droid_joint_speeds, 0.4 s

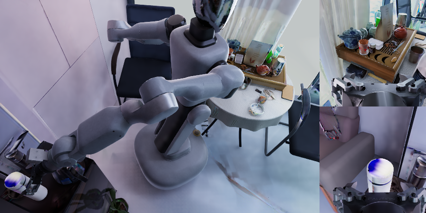R joints 11 -84 -165 51 -158 -10 5, -865 -145 302, -76 20 -62, 25 97 -1, 100. L joints 133 -52 -69 -137 -46 16 10, 306 310 179, 80 -25 -55, -28 -96 2, 101. Camera -483 -580 1111, 26 52 -81, 90 -44 0

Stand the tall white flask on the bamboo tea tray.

[0.21, -0.07, -0.01, -0.34, 0.00, -0.10, 0.04, 0.00, 0.00, 0.00, 0.00, 0.00, 0.00, 0.00, 0.00, 0.00]
